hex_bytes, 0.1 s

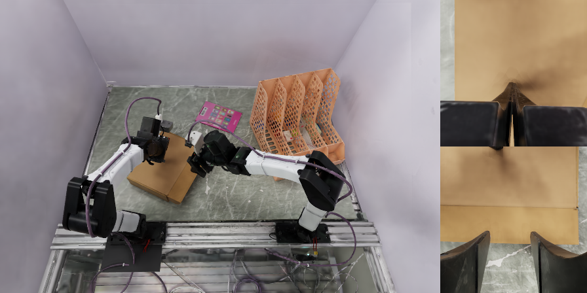R -62 828 428, -74 59 31, 39 1 92, 55. L -206 861 470, 12 87 49, 96 2 -27, 0. Camera 943, 3 85 52, 100 -4 0

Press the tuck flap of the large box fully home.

8008008008008008006457FA7FF801800800800FFF
